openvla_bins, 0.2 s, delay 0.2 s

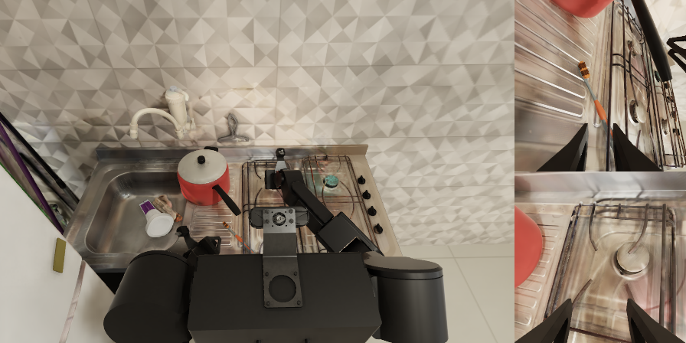R 56 30 1135, -28 4 96, 96 -1 28, 49. L -135 228 1003, 39 -26 88, 67 -58 -47, 22. Camera 1092, 0 -69 -72

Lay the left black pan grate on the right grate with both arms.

143 128 134 125 131 136 128 140 130 130 124 140 131 61
